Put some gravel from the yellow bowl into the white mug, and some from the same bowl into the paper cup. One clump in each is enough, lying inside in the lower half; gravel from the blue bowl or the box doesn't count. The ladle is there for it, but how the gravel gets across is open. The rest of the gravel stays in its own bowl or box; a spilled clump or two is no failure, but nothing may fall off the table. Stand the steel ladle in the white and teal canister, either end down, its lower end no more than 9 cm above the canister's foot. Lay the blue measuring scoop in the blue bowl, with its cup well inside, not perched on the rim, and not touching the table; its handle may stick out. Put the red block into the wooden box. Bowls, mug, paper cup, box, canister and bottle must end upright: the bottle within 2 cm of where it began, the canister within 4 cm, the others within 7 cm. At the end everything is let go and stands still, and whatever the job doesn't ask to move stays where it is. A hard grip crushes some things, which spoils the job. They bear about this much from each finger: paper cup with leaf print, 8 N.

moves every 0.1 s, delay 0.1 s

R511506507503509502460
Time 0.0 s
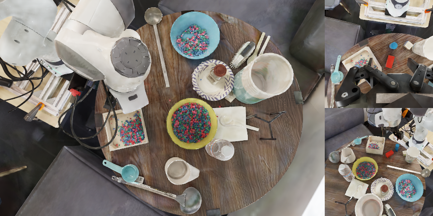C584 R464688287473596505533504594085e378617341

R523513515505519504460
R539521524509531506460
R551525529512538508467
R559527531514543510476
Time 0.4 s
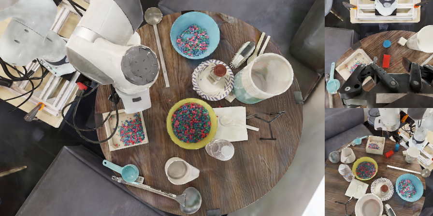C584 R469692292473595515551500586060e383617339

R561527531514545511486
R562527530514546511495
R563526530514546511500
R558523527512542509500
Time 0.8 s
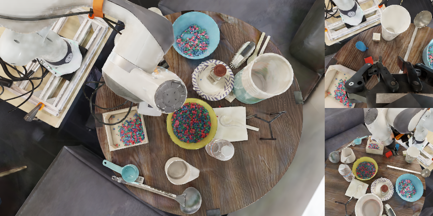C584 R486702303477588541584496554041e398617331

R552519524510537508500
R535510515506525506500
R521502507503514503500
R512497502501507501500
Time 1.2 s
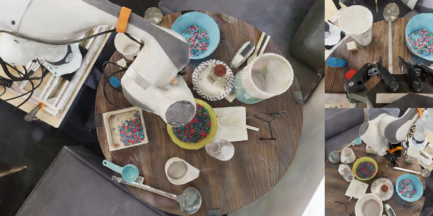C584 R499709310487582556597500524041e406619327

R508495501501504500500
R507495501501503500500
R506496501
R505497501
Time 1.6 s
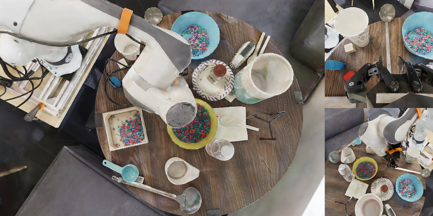C584 R500708310488582557598500520041e407619327

R503498500
hold
hold
hold
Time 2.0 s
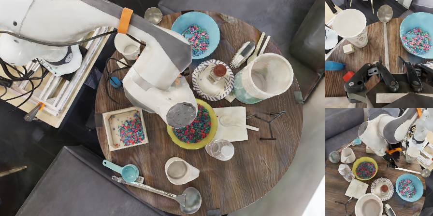C584 R501708310489581557598500519041e407619327

hold
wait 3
R498508506
R497516512
R496530520
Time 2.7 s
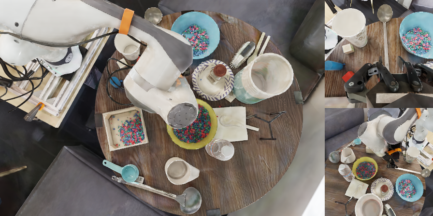C584 R501708311489581557598500519041e408619326

R495541525
R494542525
R493539524
R493530519
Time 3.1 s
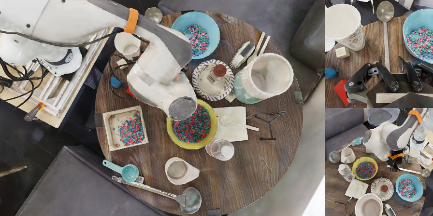C584 R501716316488580558598501519041e408619327

R494523514498500497500
R496515509498500497500
R496509505498500497500
R497505503498500497500
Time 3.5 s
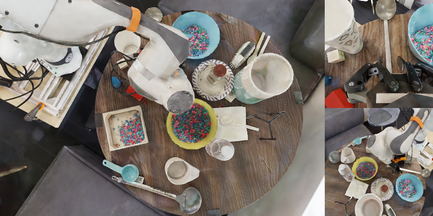C584 R500724321487580558598502518041e409619327

R497503502498500497500
R497503502499499497500
R496503502499499497500
R496502502
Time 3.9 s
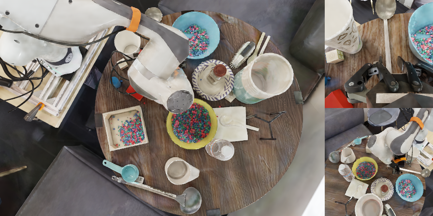C584 R500725321488581558598502518041e409619328

R496500501
R497499501
R498498500
hold
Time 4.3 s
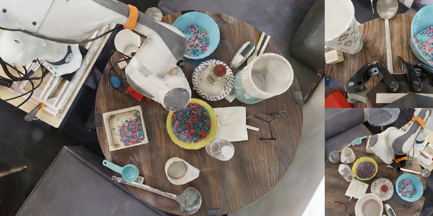C584 R499725322489581557598500519041e407619328

hold
hold
hold
hold
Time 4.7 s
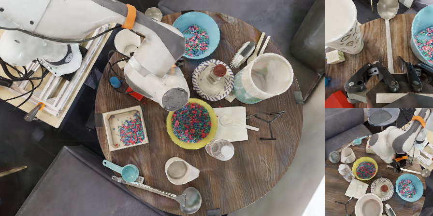C584 R499724322489581557598499519041e406619329

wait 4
R501501499500500501460
R501502499500500501460
R501502499500500501462
R501501499500500500471
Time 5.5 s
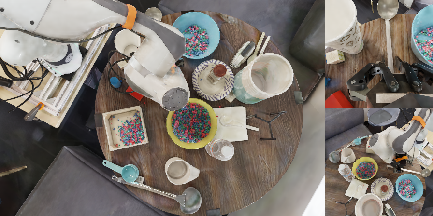C584 R499725322489581557598500519025e407619329

R502485499500500500480
R502470499499500500488
R508445497497499498488
R512425495494497497488
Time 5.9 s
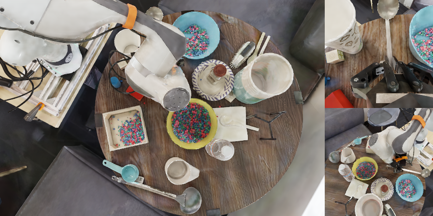C584 R500722322490581557598499519013e406618329

R524415490488494493490
R534415486483491490490
R541419484480489489490
R546424483479488489490
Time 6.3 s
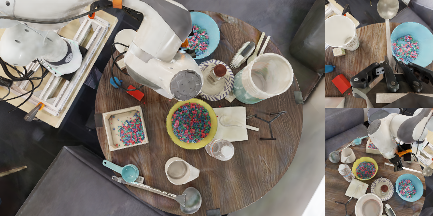C584 R508702319495586550597492524013e403618331

R550428481478487488490
R553431479477487488490
R558435477477486487490
R563437476476485486490
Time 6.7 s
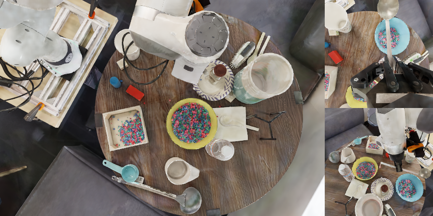C584 R524677314506596526590483541013e405618332

R568439474475483484490
R572440473474483483490
R574441473473482482490
R575441474472482481490
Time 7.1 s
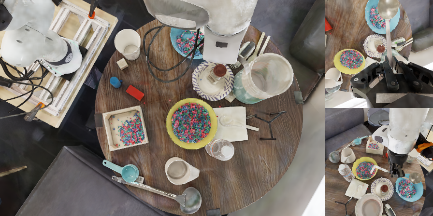C584 R542658307521598503578481559013e413620331

R576441474471482480490
R577442474471482479490
R576443474471481479490
R576444474471481480490
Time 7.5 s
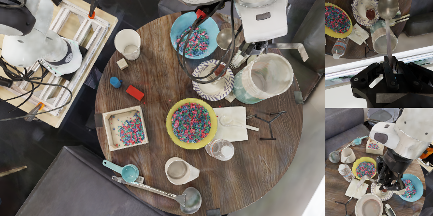C584 R564642301543588482562486577013e423624330

R565452477474484483490
R556459480478486485490
R537472485485491491490
R521482489491495495490
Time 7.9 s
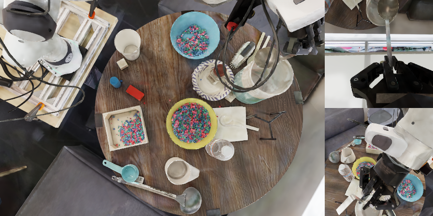C584 R581630296561574471548495588013e430628329

R510487492495498497490
R505489494496499498490
R503491495497499499490
R502492495497499499490
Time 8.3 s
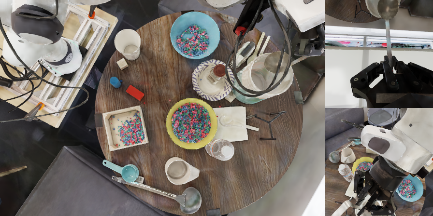C584 R586627295564570470545497589013e434630328

R502495496
R502498497
R501500498
hold
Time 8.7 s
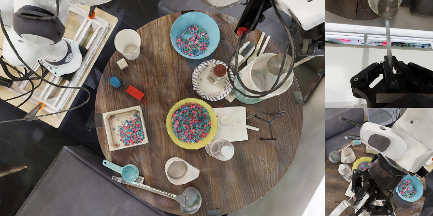C584 R586625294565569468544499590013e434630328

hold
hold
hold
hold
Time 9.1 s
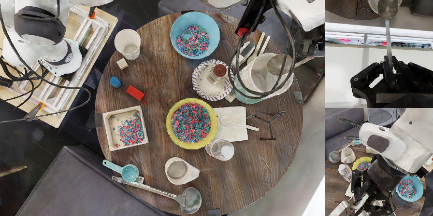C584 R586626293565569468544500590013e435631327

hold
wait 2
R499514500
R498528500
R497554500
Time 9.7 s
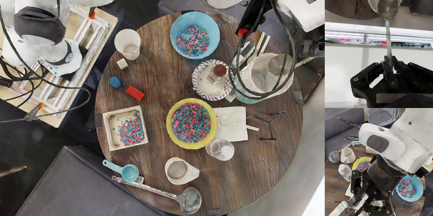C584 R587626293566568468544499590013e434631327

R492573499
R487586500
R483591500501502502490
R480590500501503502490
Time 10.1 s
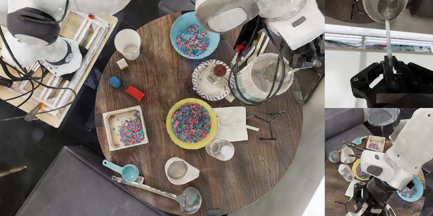C584 R591647293567568469542500591013e432629327

R478586499501503501490
R478569499501503500490
R479553498501503500490
R481536498501503500490
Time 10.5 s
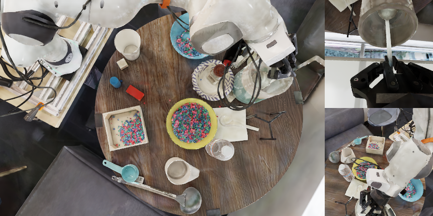C584 R590672293566569469542501591013e431629326

R483526499501503500490
R485514499501503500490
R486507499501503500490
R487501499501503500490
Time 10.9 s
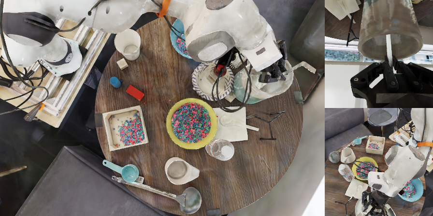C584 R589681293566569470542501591013e431628326

R488498499501503500490
R488498499501503500490
R488499499501503500490
R489500499
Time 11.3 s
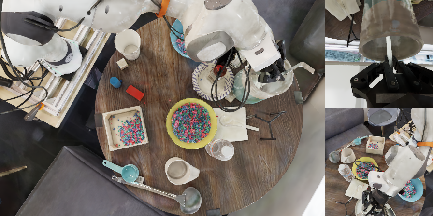C584 R588681293566569469542500591013e430628326

R492500500
R496500500
hold
hold
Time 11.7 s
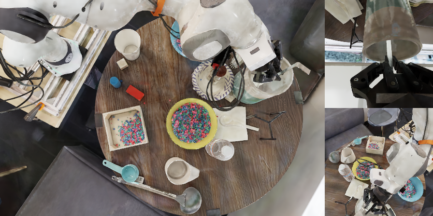C584 R585681293565569468544500590013e428627327

R502501499
R502500499
R502500500
R503500500
R503500500
R503500500
R503500500
R503500500
R503500500500500500518
R503500500500500500518
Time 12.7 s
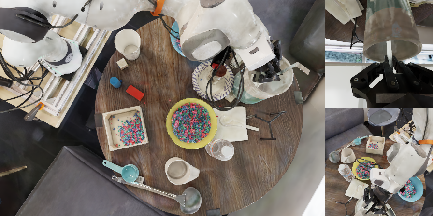C584 R585681293565569468544500590013e428627327

R493490504500500500518
R483481508500500500510
R460477496
R439477483
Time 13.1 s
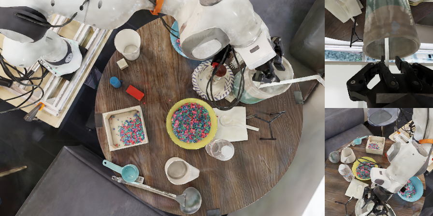C584 R585678294566568468544499590031e426626328

R422488464
R413498451501499503500
R413518448502498506500
R416533450503497507500
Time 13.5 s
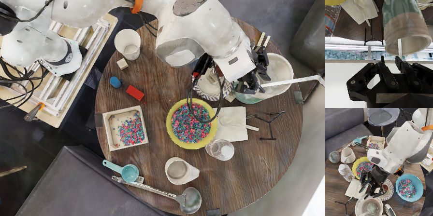C584 R568673282565569468545499589031e414621329

R424549458504495509500
R431558463504494511500
R439565469505493512500
R445568472505493512500
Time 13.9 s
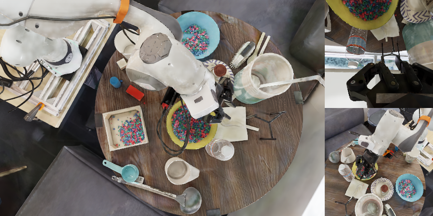C584 R548686266559576472542500591031e405618329

R455560479505493511500
R465552484505494510500
R478534493504495507500
R488519500503496504500
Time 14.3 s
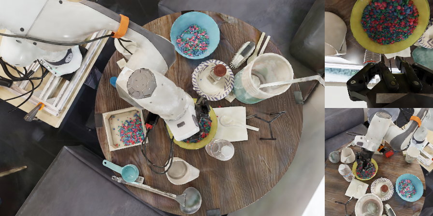C584 R536702257553582478538501592031e405618327

R494509504502497502500
R495504506502498501500
R495503506
R495503506
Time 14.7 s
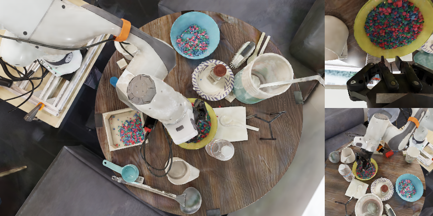C584 R534706256551584479537501593031e406619327

R495503506
R496501505
R497500504
R497498503
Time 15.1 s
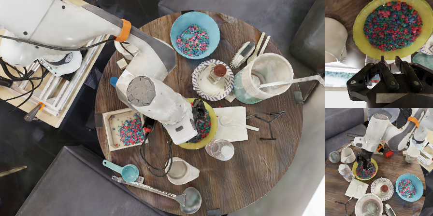C584 R533707257550584481536500593031e406619327

R498498502
R498498501
hold
hold
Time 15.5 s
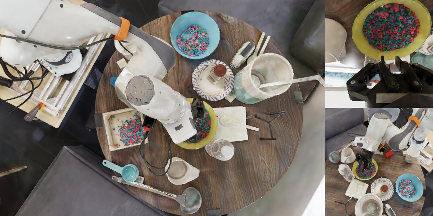C584 R533706258551584481535499594031e405618327

hold
hold
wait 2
R500515499
R500530498500501500500
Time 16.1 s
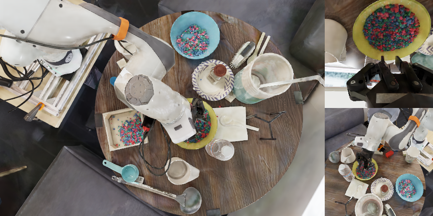C584 R532707258551584482535499594031e405618327

R501543498
R503550496499502500500
R505542495
R507531494
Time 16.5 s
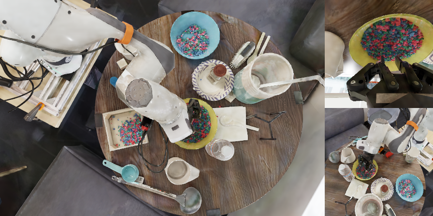C584 R530717259549585483536498593031e408619326

R508518494498501498500
R507511495498501498500
R505509495497501498500
R504510496
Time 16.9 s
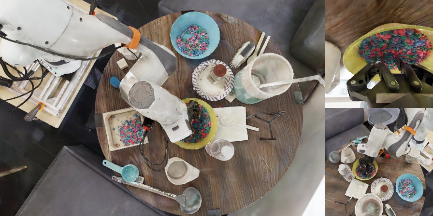C584 R531723258549585482537498593031e411620325

R502512497
R501514498
R501514498
R501514498
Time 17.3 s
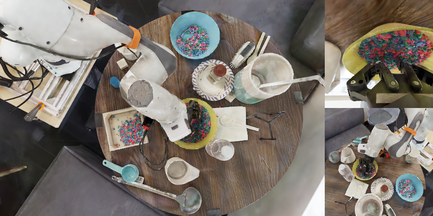C584 R531724258550584481537499593031e412620325

R501514498
R501514498
R500514498
R499513499
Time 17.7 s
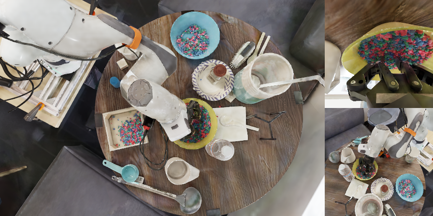C584 R532724258551583480537500593031e412621325

R498512500
R497511500
R497511500
R497511500
R497511500
R497511500
R497511500
R497511500
R497511500
R497511500
R497511500501499502470
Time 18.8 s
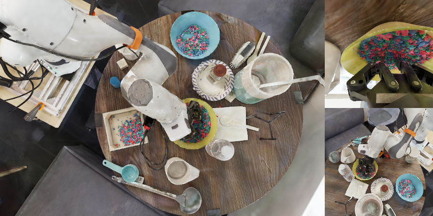C584 R532724258551583479538500593031e413621325

R497511500501499502470
R497512500501499502472
R497511499501500502481
R497511499501500502482
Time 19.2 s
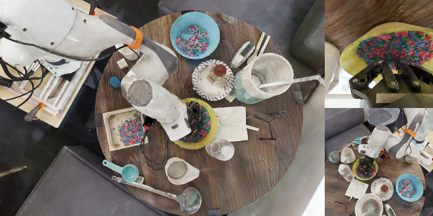C584 R532725258552583480537500593019e413621325

R497510499501500502482
R497510499
R497510499
R497510499
R497510499
R497510499
R497510499
R497510499
R497510499
R497510499
R497510499
R497510499
R498497498
R498484498
R496460492503502505490
R494437486504505507490
R487421470508511513490
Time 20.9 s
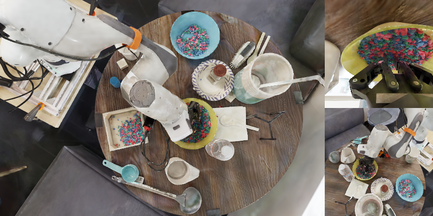C584 R532723258548586481536500593019e412621324

R480415457512516518490
R473423442514521523490
R471433432515523526490
R473457424513522526490
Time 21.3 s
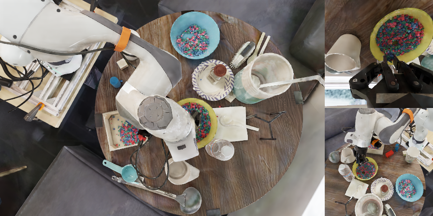C584 R523702248529595490548495587019e409620323

R477478417511521525490
R485497425507516520490
R491506435504513515490
R500503458501509509490
